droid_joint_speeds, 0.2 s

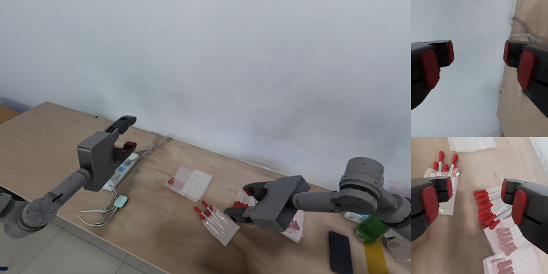R joints 131 -70 38 103 -146 74 8, 558 -131 88, 48 39 -79, 73 -67 12, 106. L joints -6 47 63 -113 32 68 -46, 792 330 259, 96 -14 -26, -23 21 -95, 106. Torso joints 592. Base. Camera 133 0 804, 75 0 -66, 0 -100 -1

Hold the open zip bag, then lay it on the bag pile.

[-0.08, 0.04, -0.46, 0.34, -0.30, -0.32, 0.76, 0.00, 0.00, 0.00, 0.00, 0.00, 0.00, 0.00, 0.00, 0.00, 0.000, 0.000, 0.000, 0.00]
